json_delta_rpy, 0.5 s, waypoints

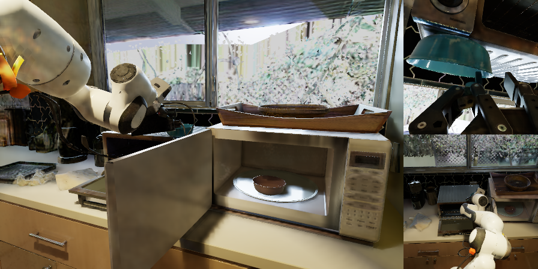R 753 -30 304, 81 28 -51, -40 91 -14, 36. Camera 35 -596 426, 86 48 -18, 49 -87 -1

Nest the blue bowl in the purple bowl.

{"arm": {"position": {"x": 14.3, "y": 2.2, "z": -8.6}, "rotation": {"roll": -0.4, "pitch": -0.3, "yaw": 0.4}, "grip": 0.41}}
